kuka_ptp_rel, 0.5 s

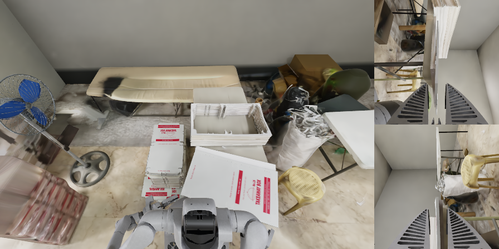R joints -131 20 19 -100 111 -9 67, 1 -468 17, 77 -63 0, 0 1 -100, 37. L joints 105 41 -16 -101 -81 48 -63, 203 151 20, 47 -88 0, 0 0 100, 37. Camera -115 25 1262, 63 3 -78, 2 -100 -3

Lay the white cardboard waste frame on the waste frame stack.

R: PTP_REL {A1 0.74, A2 -5.59, A3 -2.11, A4 -3.39, A5 4.93, A6 5.49, A7 -3.79}
R: GRIP(28.0)
L: PTP_REL {A1 -3.10, A2 -2.34, A3 3.03, A4 -2.74, A5 -2.10, A6 0.09, A7 6.65}
L: GRIP(27.9)
